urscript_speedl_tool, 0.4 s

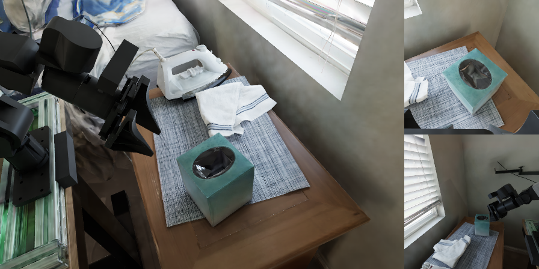R -147 372 328, 76 64 -12, -15 0 -99, 51. Camera 551, -10 74 66, 99 13 0

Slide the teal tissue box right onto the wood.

speedl(in_tool([-0.004, 0.000, 0.000, -0.01, 0.01, 0.01]), a=5)
rq_move(81)
